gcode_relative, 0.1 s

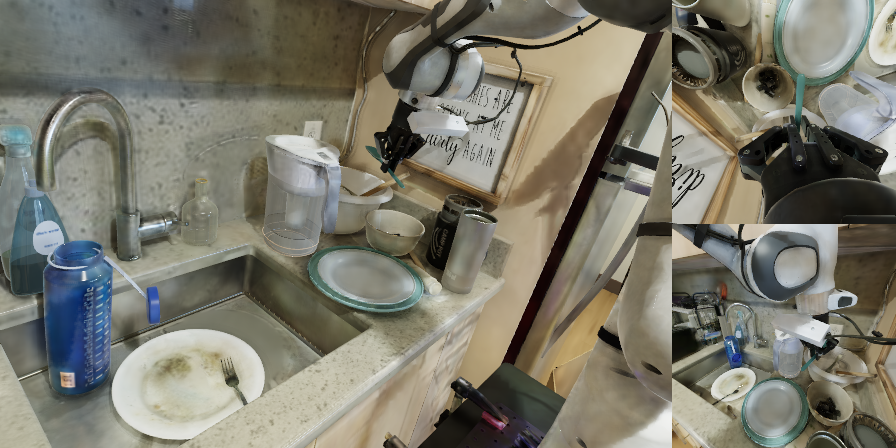R 586 -290 400, 25 -10 -96, 33 94 -1, 16. Camera 40 518 661, 58 -70 -41, -71 -69 17

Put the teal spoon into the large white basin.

G91 G1 X23.5 Y-3.9 Z-7.8 A0.3 B1.1 C-0.1 S0.4
